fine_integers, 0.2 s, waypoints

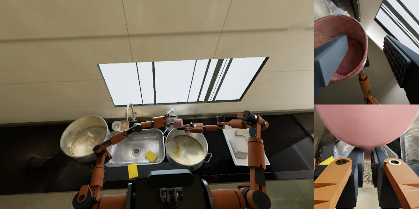R 532 -153 247, 22 93 -30, 89 -32 -33, 7. L 582 -119 311, 25 -96 -16, 67 5 74, 46. Camera -63 39 1269, 65 -1 -76, -4 -100 -2
53214,-15253,24674,-17636,-9502,-9748,731,58203,-11864,31087,15354,8196,-3444,4615

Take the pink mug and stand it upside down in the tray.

53219,-15256,24668,-17634,-9517,-9759,0,58191,-11902,31154,15402,8096,-3456,7260
